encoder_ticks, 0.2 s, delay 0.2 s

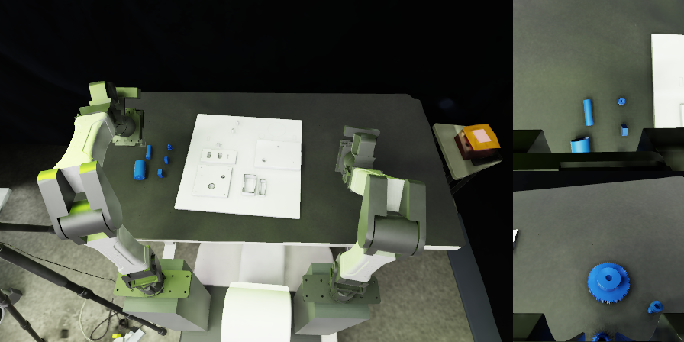R joints -8 89 37 14 0 0, 375 -304 36, 78 -11 -62, -14 -99 0, 33. L joints 15 93 74 -39 8 12, 371 336 128, 55 1 -83, 1 -100 0, 29. Camera -172 -42 878, 52 3 -85, 3 -100 -1
1952,3065,2471,2206,2046,2049,33,2220,3106,2894,1608,2139,2189,29

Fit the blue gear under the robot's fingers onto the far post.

1945,3085,2476,2200,2046,2048,33,2220,3106,2894,1608,2139,2189,28
